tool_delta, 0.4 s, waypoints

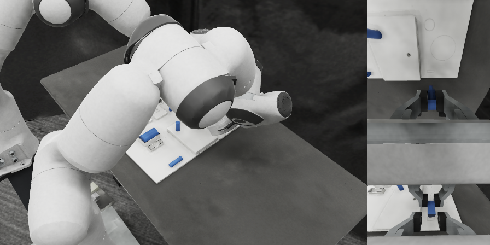R 133 835 852, -47 71 53, 75 1 66, 26. L 116 828 876, 22 94 -26, 75 1 66, 11. Camera 922, 0 71 71, 100 0 0

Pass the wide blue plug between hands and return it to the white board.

R499502502500500500501 L499499500500500500489
